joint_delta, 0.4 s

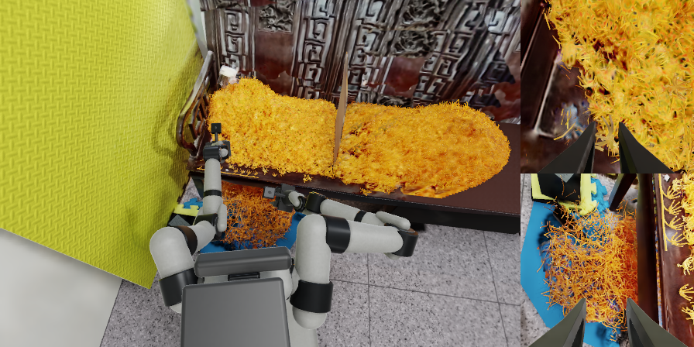R joints -21 71 -55 -128 10 20 -18, 371 -101 92, 35 55 -76, 94 -23 26, 32. L joints -15 -18 4 -77 -13 56 -4, 643 103 86, 64 -9 -77, -5 -100 7, 19. Camera -135 -32 1227, 48 -2 -88, -7 -100 -2

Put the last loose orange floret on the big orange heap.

R500500500500500500500502 L508467466497498497512481
